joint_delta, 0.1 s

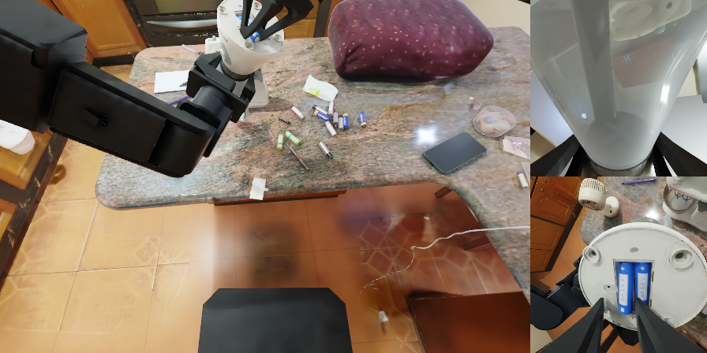R joints -88 22 80 -94 -113 -31 63, 573 41 328, 2 55 -83, 60 -67 -44, 30. L joints 85 -25 -129 114 -76 -77 -47, 612 79 244, 93 -37 5, 31 85 44, 58. Torso joints 16. Base. Camera 217 26 520, 49 1 -87, -1 -100 -1

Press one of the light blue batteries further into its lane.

R490509491492491493508502 L497498501501499503494459 B500500500
